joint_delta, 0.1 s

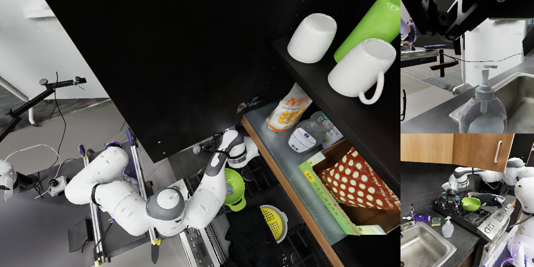R joints 118 -79 -109 -99 -26 94 -111, 487 98 330, -56 62 -55, 75 67 -1, 77. Camera 293 -342 1357, 17 42 -89, 93 -37 0

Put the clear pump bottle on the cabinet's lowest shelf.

R560475481571479452446501
